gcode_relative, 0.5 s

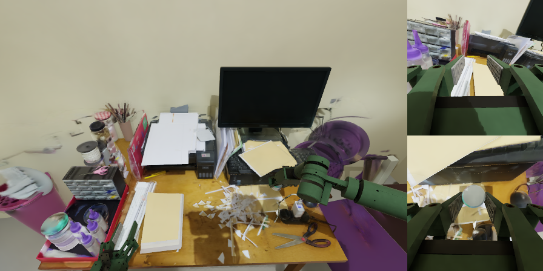R 635 -323 97, 45 -2 -89, -4 -100 0, 42. L 437 268 130, 98 -3 -17, 0 -98 20, 47. Base. Camera 110 0 802, 78 0 -63, 0 -100 0

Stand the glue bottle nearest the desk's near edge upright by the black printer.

T1 G91 G1 X0.0 Y-0.3 Z0.2 A0.0 B0.0 C0.0 S36.7
T2 G91 G1 X-67.9 Y100.6 Z12.9 A9.8 B1.6 C19.4 S47.8
